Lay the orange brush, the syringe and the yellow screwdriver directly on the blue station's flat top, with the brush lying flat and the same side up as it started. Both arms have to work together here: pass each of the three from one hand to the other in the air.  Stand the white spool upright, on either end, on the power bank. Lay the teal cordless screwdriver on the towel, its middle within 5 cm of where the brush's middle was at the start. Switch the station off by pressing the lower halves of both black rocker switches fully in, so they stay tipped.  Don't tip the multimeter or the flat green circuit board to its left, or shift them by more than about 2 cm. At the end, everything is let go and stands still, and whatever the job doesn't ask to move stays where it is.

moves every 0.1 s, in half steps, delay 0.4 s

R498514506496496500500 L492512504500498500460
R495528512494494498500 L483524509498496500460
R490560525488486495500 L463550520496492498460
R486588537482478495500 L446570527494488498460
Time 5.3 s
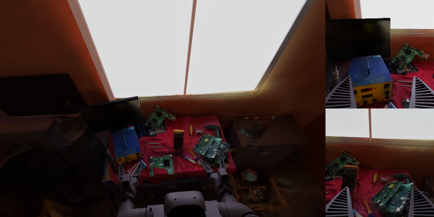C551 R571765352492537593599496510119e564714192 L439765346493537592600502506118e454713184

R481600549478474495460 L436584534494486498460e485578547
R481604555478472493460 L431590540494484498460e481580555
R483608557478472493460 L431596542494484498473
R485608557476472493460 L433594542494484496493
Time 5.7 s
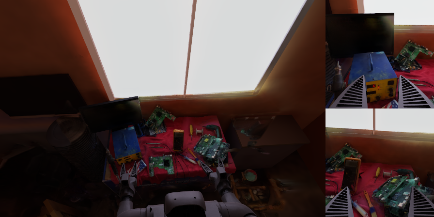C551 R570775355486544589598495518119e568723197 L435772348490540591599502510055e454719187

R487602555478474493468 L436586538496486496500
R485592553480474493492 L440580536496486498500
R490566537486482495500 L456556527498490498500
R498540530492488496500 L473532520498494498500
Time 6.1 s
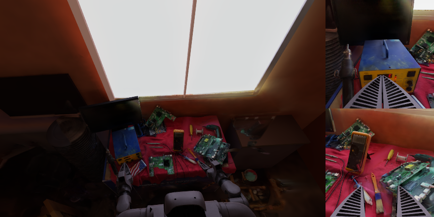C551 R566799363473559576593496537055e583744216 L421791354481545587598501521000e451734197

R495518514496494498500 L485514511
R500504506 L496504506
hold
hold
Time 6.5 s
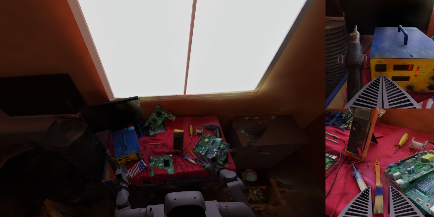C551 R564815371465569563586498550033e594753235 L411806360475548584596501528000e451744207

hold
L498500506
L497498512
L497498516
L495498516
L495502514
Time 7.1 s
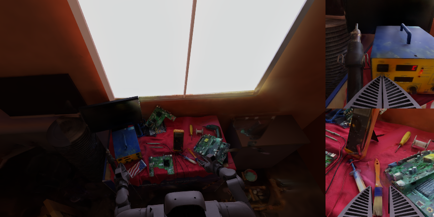C551 R564817373464570562586498552033e595754238 L410807361475548584596500529000e450745209

L495506510
L496508508
L496508508
L496506508
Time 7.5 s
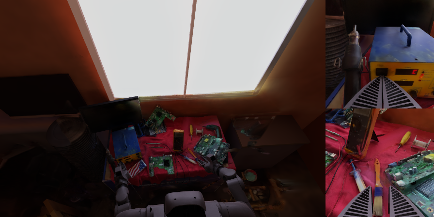C551 R564817373464570562585498552033e595754238 L410806364475548584596500529000e450747211

L496504508
L496500506
hold
hold
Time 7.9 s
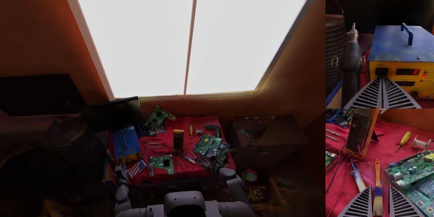C551 R564817373464570562585498552033e595754238 L409808365475548584596500529000e449748213

hold
R494508506 L504498492
R489516511 L509498483
R487530523 L535496482
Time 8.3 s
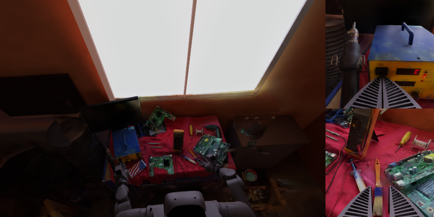C551 R564817373464570562585498552033e595754239 L409808366475548584596500529000e449748213

R484538531 L557494485
R488538529 L584492507
R495534524 L601492524
R499522516 L602492536500502502500e515518525
R501514510 L596490540e508522533
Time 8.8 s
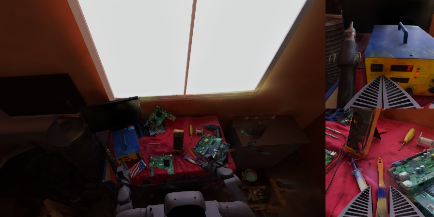C551 R560822374464571561585499552033e594755241 L414808364475548584596500529000e451747212

R504506506502502500466 L568492530
R504502504502502500466 L543494519
R504498504502502498482 L515498509
R504500502500502498482 L504500502
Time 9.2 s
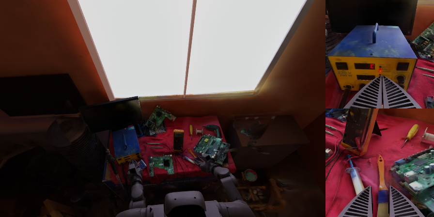C551 R558828377464570561585499552033e592757244 L435807369475548584596500528000e456749214

R502500500500500498482
R504498502
R504498502
hold
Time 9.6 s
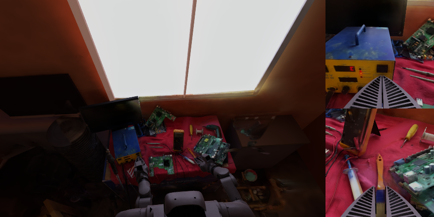C551 R558829378464570562586499552019e591757244 L443806372476548584596500528000e458752217

hold
hold
hold
L500500506
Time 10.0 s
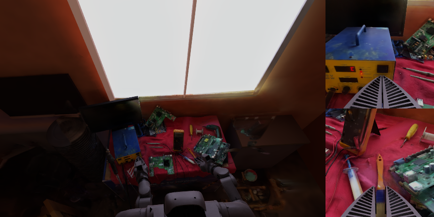C551 R558829378464570562586498552019e591757244 L443806372475548584596500528000e458752218

L497500512
L497500516
L495502518
L493504514e479508513
L495506512e477506511
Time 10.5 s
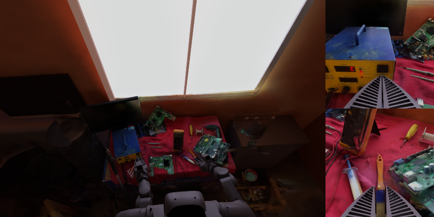C551 R558829378464570562586498552019e591757244 L443806373475548584596501528000e458752218

L499506512
L501504512
L499502510
L499502510
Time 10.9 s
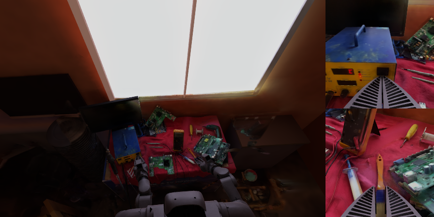C551 R558829378464570562586498552019e591757244 L442807375475548584596501528000e456753221

L500500506
L500498504
hold
hold
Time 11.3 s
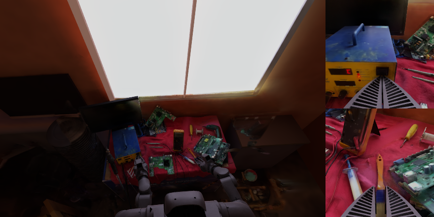C551 R558829378464570562586498552019e591757244 L441808376475548584596502528000e455754222

hold
hold
hold
hold
R500488498 L502498494
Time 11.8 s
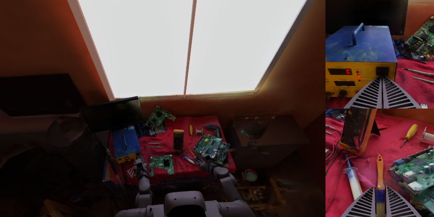C551 R558829378465570562586498552019e592757244 L441808377475548584596501528000e455754222

R502476496 L507496484
R505452488500498502490 L518488473502512498540
R501434478500496502490 L526482467500520498540
R496428464498482500490 L532474470498534500528
R489432451498470500490 L541468478498546502506
R485446443498458500490 L543464485500552502500
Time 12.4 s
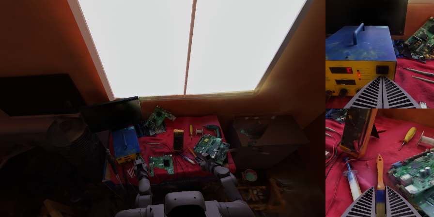C551 R559825378465570562586497552019e593756243 L443808375476548585596501527006e454753220

R472456436498448500490 L547462489498554502500
R451460453500444500490 L549462489498556502500
R430460470500446500490 L549460491498556502500
R404456496500446498490 L547460491498556502500
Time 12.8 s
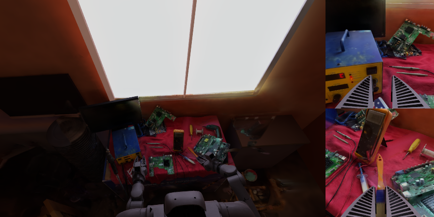C551 R558810372456570556577498564019e602752243 L449802371499548588600501501038e441747214

R389452513502446498490 L547456493500556502500
R390442529504448500490 L545460493500556502500
R390438533506448500490 L544458495500556500500
R389434539506448500490 L540454496500554502500
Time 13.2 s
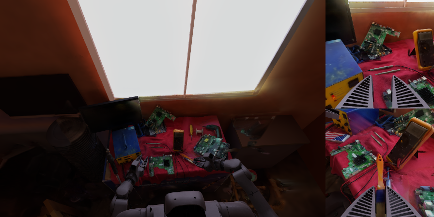C551 R546803362438570534548499588019e616746252 L458794369532549581593501463038e422739216

R389432545508450500490 L538452498502554502500
R393432548508454502490e447468657 L538452498502556502500
R395434540506456502490e439460645 L536452500502556502500
R430444536506470502490 L530452504502550502500
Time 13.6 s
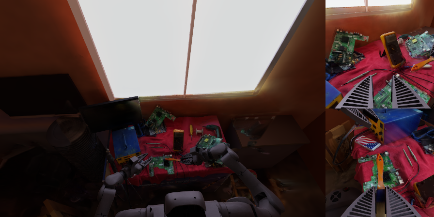C551 R522796361429571506511501599019e617744281 L467787367561550562571500430038e406733229

R448456529506480502490 L526452508504544502500
R473482508502490502490e492474536 L517462509504530500500e475452583
R488490503e515472521 L509468511504520500500e478450561
R504494508 L498486508502510502500
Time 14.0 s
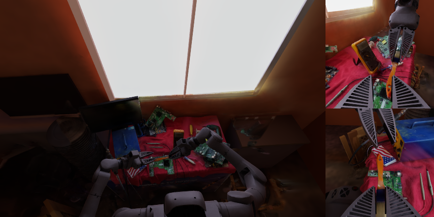C551 R503787366431571485479500598019e607740308 L476779365580551533539499408038e395726249

R502496504 L498488506
L502494500
R496500496 L502496498
R498500496 L502498496
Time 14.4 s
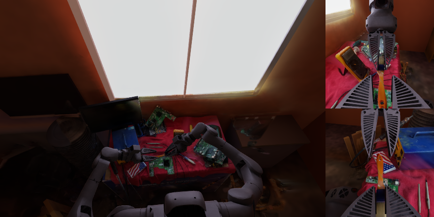C551 R498783368431570482473498596019e604736316 L480774365584551517520500402038e391720264

L502498496
L502498498
hold
hold
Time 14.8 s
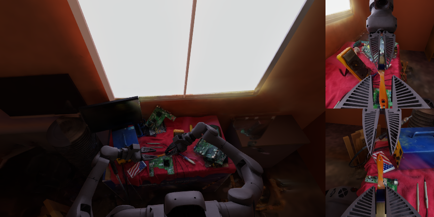C551 R498783368431570482473498596019e605735316 L480773366584551517519500402038e391719266

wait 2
L508506500
L514512503
L526522508e499494516
L531532512e501496520
L525530514
L523528513
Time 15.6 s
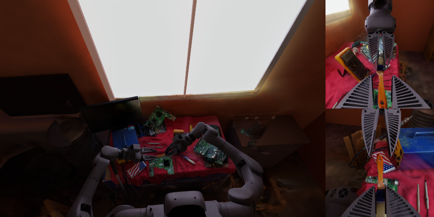C551 R498783368431570482473498596019e605735316 L481774365585550516518499402038e391719266

L513522511
L506514508
L500508508502498502461e496490506
L498504506502498502461e496486506
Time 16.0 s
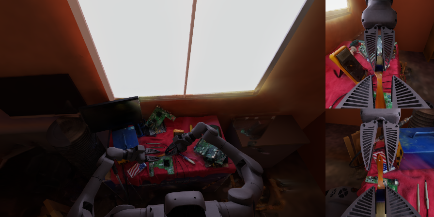C551 R498783368431570482473498596019e605735316 L487780366585550515518499402038e391720269

L498500504502500502481
L500500502502500502486
L500500500500500500486
L500500500500500500486
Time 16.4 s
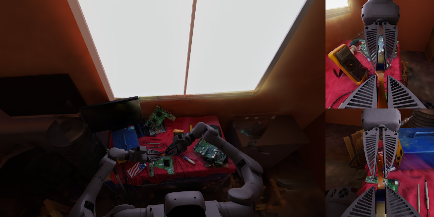C551 R498783368431570481472498596019e605735316 L489783367585550516519500402017e392721270

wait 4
R500500502500500500526
R500500502500500500526
R500500502500500500522
R498498498500500500505
hold
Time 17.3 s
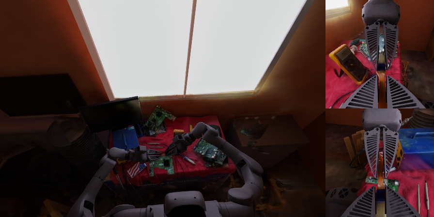C551 R498783368431570481472498596020e605735316 L489783367585551517519500402015e392720271

hold
hold
R508494502
R514488503
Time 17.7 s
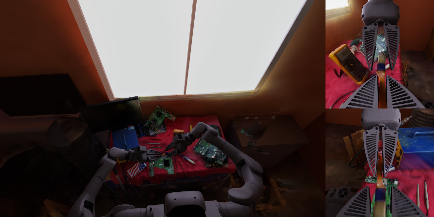C551 R498783368431570482473498596042e605735316 L489782367585551517519500402015e392720271

R536488504500506500500 L488500499
R552494505500514500500e564468476 L478500497
R574526500500528500500e586470441 L458502501500490500490
R594546506500536498500 L445500507500480500490e482464461
R603570490496540498500 L443506513498466500490e484462441
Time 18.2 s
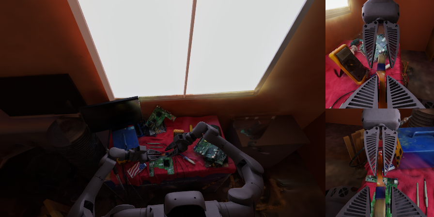C551 R500782369431570482473498596042e607734315 L488782367585551517519500402015e391719270

R603584484496544498500 L445508521496456500490
R601590478496544498500 L451516519494450500490
R600590474494544498500 L453516521494448498490
R602590474494544498500e542464400 L457516521494448498490
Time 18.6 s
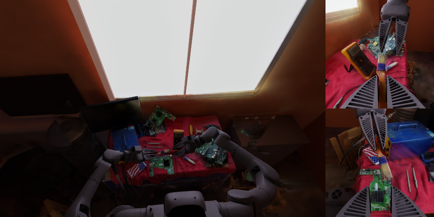C551 R514785371428569498494496600042e621729303 L479780371582550527530502405015e390716264

R602588476496544498500e530468408 L454510527496446498490
R586594461492540500500 L454504531496446496490
R578586461492536500500 L452502533498446496490
R556556475496524500500 L450498537500448498490
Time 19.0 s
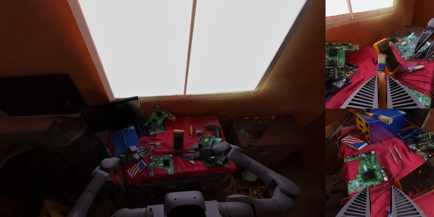C551 R533799373431569522526496596042e634722284 L467780379567550555562503422015e390714250

R537538480496514500500e495518458 L454496537498448498490
R516516493498508500500e486536461 L453490543500446498490
R503522478494504500500 L453486547502446498490e569598524
R497510486 L451484547502446496490e580600539
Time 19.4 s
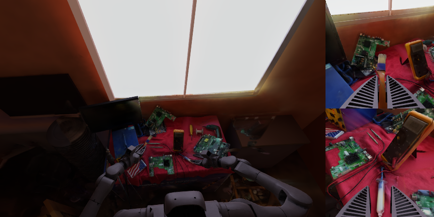C551 R550813370439570539551497586042e638717270 L455781386541551576587502451015e395723242

Re487526481 L451482549502446496490
Re483534475 L457490550504452496490
R496504492 L461500552502456498490
L463516548502468498490
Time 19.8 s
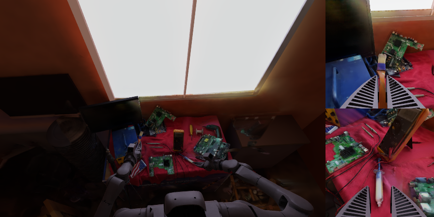C551 R553816369442570541556498583042e637720265 L444781393509552585599502489015e406739244

Re485526481 L475526545502482498490e552530539
Re481532479 L482530531502490500490e535518518
L501526520
L501512510
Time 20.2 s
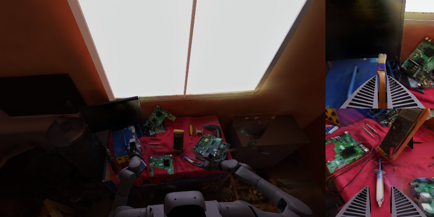C551 R553816369442571540555498583042e635724263 L435782401481551584598501521015e421753255

L500502506
L502498504
hold
hold
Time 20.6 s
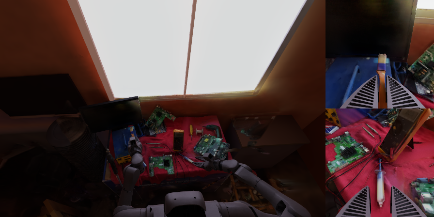C551 R553816369442570540556498583042e634726261 L432787406476550583596500528015e426756259

hold
hold
hold
hold
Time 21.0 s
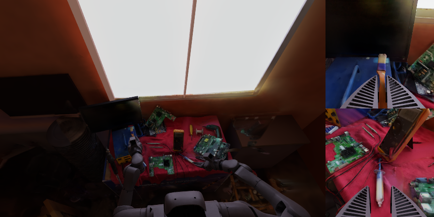C551 R553816369442570541556498583042e633727261 L432788407476550583596500528015e426756259

R496510502 L500504498
R492520506 L500508498
R487534511 L500518494500498500490
R485540519 L500524492498496500490e521508491
R485536521e470544506 L502528492e523510491
R487530521e472538504 L504528492498498498490
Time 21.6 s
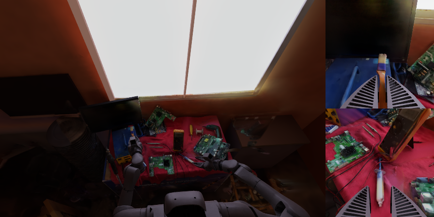C551 R552818368442571540555498583042e632728261 L432787407476550583596500528015e427757259

R489522511 L502522494
R494512508 L502514496
R496504506502500502460 L502508498500500500518
R496500502502500502460 L500506498500500500518
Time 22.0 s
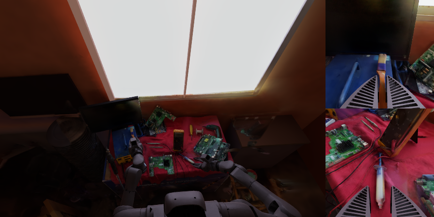C551 R550826370442571540555498583042e628735262 L432791407474550583596501529015e429758258

R496498502500500502476 L500504496500500500516
R498500500500500500484 L500504496
R498500500500500500484 L500504498
R498500500500500500484
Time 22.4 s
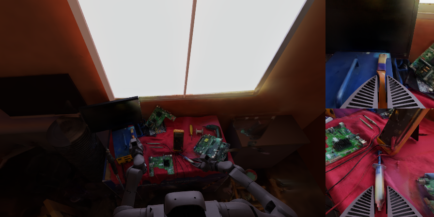C551 R550829371442570541556498583020e626738262 L432793406474550583595500530022e430758258

hold
hold
hold
hold
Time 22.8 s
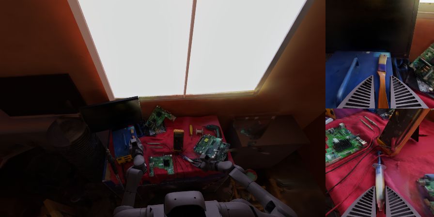C551 R549828371442570541556498583017e626738263 L432793406474550583595500530031e430758257

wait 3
R502498500496500496490 L502488494
R502496500493500490490 L505478488
R502492502491500487490 L505460478
R500490500491500487490 L510448471
R508494496494500492490 L512454475e529510488
R514498493 L509468481e533512490
R529500484 L505486490
R540500472 L500496496
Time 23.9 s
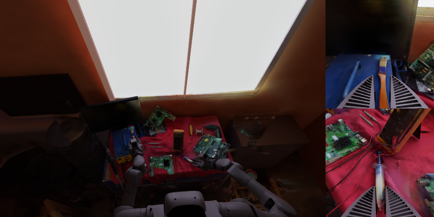C551 R549828371446576537556499583017e627737266 L433788403474550583595501530031e431758256

R542504464
R541508458
R532508466 L496496500e516504501
R522508473 L496496500e518506501
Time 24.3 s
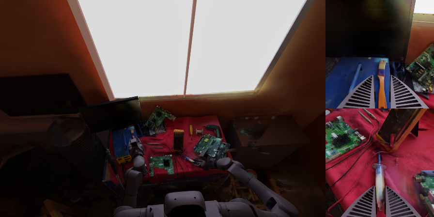C551 R553826370448577537556498583017e628735266 L435782400474550583595500530031e434759254

R511504485e497502486
R506502492e495508490
R502504496
R502502498
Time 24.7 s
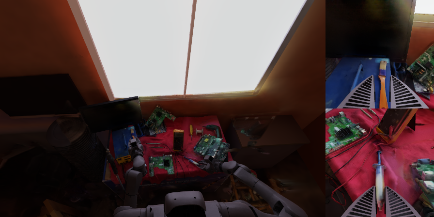C551 R560827365448577537556498583017e632729261 L434782400474550583595500530031e435760254

hold
hold
hold
hold
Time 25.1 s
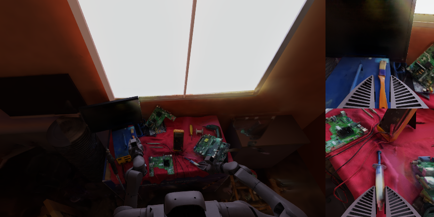C551 R560827364448577536556499583017e632730259 L434782400474550583595500530031e436760254

R502490500502500500490 L508498496500506500513
R502478500504500502490 L515498491500514500513
R498456494506498508490 L531496478498530500508
R493438490507496512490 L546496469498542500500
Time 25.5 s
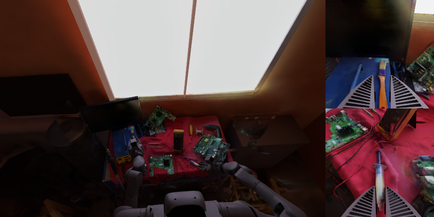C551 R561827363448578536556499583017e632729259 L434782400474550583595500530031e436760253

R469438484503488512490e503490482 L554496461498552502500
R445442483501480510490e500502502 L559496455498556502500
R420438503504472506490 L561494454500556502500
R401438514504464502490 L563496454498556500500
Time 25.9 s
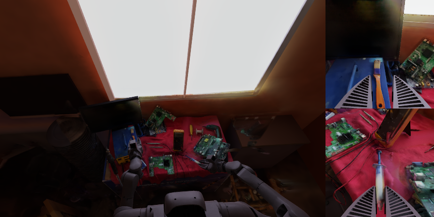C551 R562819365446574539555496583017e633727258 L438781398486550586599500516042e429756248

R392436524504460500490 L561500452498558500500
R392426538506460500490e469542610 L557498453498558502500
R391420546508460500490e451554615 L553500453498556502500
R381418543508460504490 L551496457500556502500
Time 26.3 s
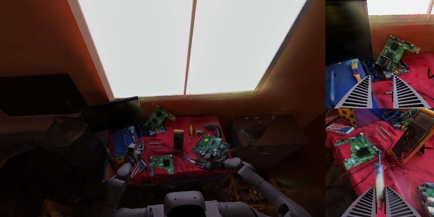C551 R549809361436571529541500591017e633727261 L449778390519550585597500477042e410742239

R383420543508462504490 L549494459500556502500
R383422539506462502490 L546490461500554504500
R388428533506462502490 L548488465502554502500
R396430532506466504490 L548486467502556502500
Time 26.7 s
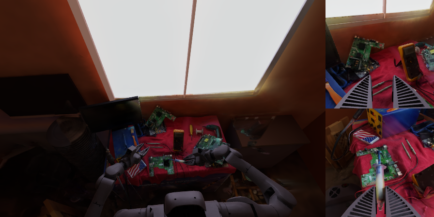C551 R528800362431571508512501599017e627733282 L462777381552550569580499440042e397727239

R424446524504476504490 L540482474504552502500
R447462517504484502490e472470560 L533476482504546502500
R473482508502492502490e500468536 L522478493504532502500
R493484514 L512478505506520502500
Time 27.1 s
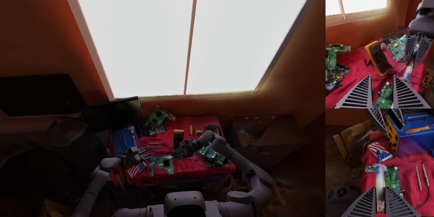C551 R507789366430571490486500599017e613737304 L474776371575551542550498413042e391717251

R502494508 L504488504504510500500
L500494506
L500498504
hold
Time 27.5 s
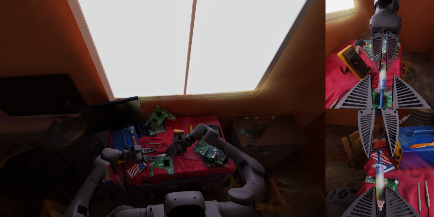C551 R498784368431570484476499597017e607734315 L481774365584551519523498403042e389714264

hold
hold
L506506502
L514512505
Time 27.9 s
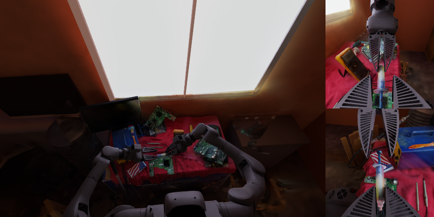C551 R498783368431570484476498597017e607734316 L482773366584551517520500402042e389714267

L523522509
L531530512502502500500e507512524
L531530514e506512526
L523524517
L513516513
